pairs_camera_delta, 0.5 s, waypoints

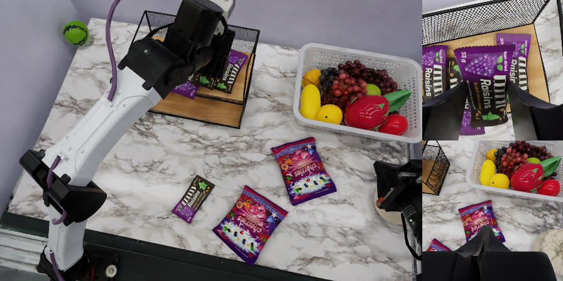R 308 44 485, 2 -73 68, 100 2 -1, 0. L -1 -198 637, 31 -48 82, 92 38 -13, 52. Camera 779, -1 -33 -94

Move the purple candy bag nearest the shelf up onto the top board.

R: position x=+0 y=+0 z=+0 | L: position x=+8 y=-4 z=+38 rotation rx=+1.0 ry=+0.8 rz=-0.3 grip=-32
